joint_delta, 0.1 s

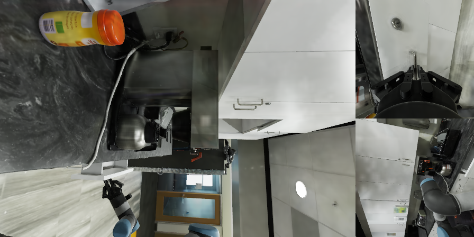R joints -242 -31 100 -153 -35 -8, 569 -361 -127, 69 44 -57, -49 -30 -82, 12. Camera 186 550 342, 69 -72 -9, 7 -5 100

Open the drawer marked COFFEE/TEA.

R414471517621481362499
